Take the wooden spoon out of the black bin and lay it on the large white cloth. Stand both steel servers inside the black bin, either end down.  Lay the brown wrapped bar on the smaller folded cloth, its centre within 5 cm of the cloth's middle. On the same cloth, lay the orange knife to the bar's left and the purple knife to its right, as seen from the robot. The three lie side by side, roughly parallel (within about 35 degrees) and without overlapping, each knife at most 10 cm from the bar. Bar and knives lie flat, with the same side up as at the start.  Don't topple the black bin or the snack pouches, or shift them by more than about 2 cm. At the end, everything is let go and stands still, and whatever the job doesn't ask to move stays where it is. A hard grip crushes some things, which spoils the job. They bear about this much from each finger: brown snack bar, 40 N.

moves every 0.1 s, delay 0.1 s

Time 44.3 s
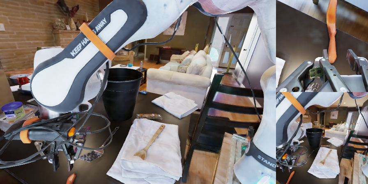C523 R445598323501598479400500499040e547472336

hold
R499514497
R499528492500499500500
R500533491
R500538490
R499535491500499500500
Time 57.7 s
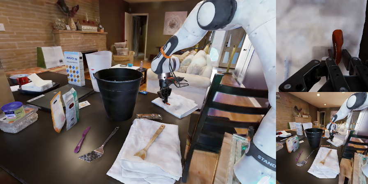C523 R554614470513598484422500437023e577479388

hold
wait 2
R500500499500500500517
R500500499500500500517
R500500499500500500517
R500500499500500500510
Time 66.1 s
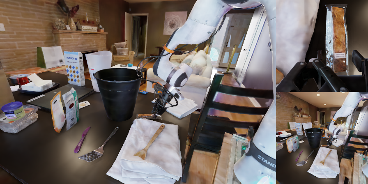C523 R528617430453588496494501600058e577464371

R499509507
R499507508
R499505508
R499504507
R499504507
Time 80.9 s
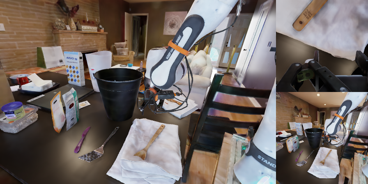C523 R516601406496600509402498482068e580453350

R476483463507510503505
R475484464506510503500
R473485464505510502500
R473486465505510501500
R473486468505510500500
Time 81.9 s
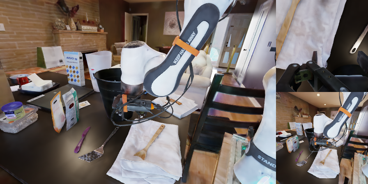C523 R492592381498598522400497507073e576452340

R463497473504509497500
R462498472504509497500
R461498473505510497500
R462498473504510497500
R461497472504510497500
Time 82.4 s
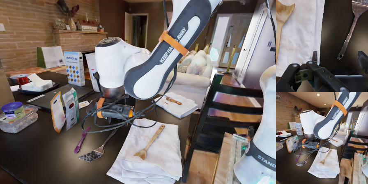C523 R479590370503597526402498519073e569455336

R461497472504510497500
R463497473504509497500
R472499479502507497500
R476500482502506497500
R480501484501506498500
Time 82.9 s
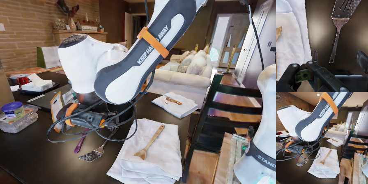C523 R467588361508595531404499528073e561459333

R482500484500506498500
R485500484500505498500
R488500485499504498500
R490500486499504498500
R492501487499503498500
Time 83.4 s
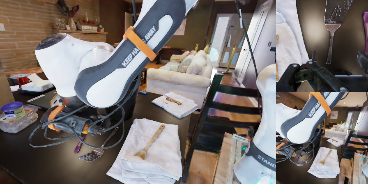C523 R462587357510594533406498533073e557462331

R492501488499503498500
R493501488499503498500
R493501488498503498500
R496501490498503499500
R498501492498502499500
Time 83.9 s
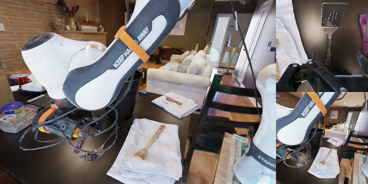C523 R459587355511593534407498536073e555464330

R500502493498501499500
R501502494497501498500
R501501494497501498500
R501501494497501498500
R500501495
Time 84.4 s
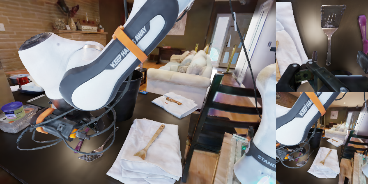C523 R459587354512594533407499537073e554464329

R500501497
hold
hold
hold
hold
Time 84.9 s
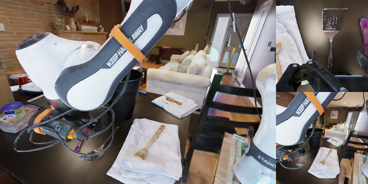C523 R459587353513594532407500537073e554465329

hold
hold
hold
hold
hold
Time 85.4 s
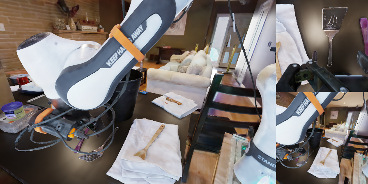C523 R459587353513594531407501537073e553466330

R498514495
R495528490
R495530490
R491539488
R488543488501502503500
R488536490502502503500
R490535493502502503500
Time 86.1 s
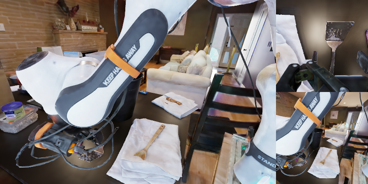C523 R458600349515594530407503536073e548470329

R491531497502501503500
R491528500502501504500
R492525502502501504500
R493518503502501504500
R493515503503501503500
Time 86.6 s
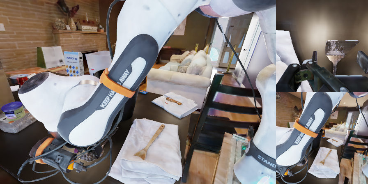C523 R458610348515594529407504536073e544475329

R493512503503501503500
R493512503503501504500
R494512503503501504500
R494510503503501504500
R495510503503501503500
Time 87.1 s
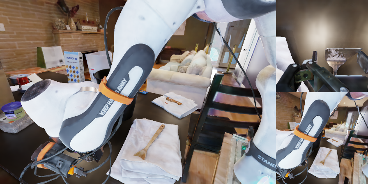C523 R458614348515594529407504537073e542478329

R494510503503500503500
R494507503503500503500
R494505503503500504500
R494503503503500504500
R494502503503500504500
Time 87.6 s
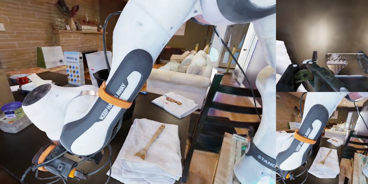C523 R457616348515594529407504537073e541479328

R495501503503500503500
R495501503503500503500
R496501503503500503500
R498501502503500502500
hold
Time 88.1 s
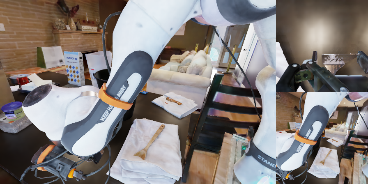C523 R456616348513594531407500537073e541479328

hold
hold
hold
hold
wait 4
R501499500499500500460
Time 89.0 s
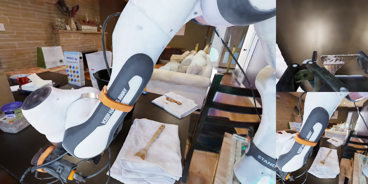C523 R456616348513594532407500537073e541480327

R501499500499500500460
R501499500499500500460
R501499500499500500460
R501499500499500500460
R501499500499500500460
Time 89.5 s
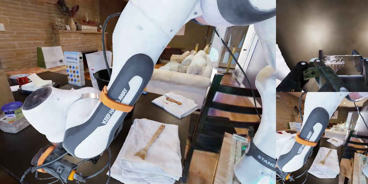C523 R456616348513594532407500537055e541480327

R501499500499500500460
hold
R501499499
R501499498
R501499498
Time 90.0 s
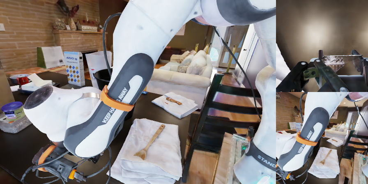C523 R456616349512594532407499538055e541479328

R500481498
R500464498
R501448499
R504437499
R507451499
R508470498
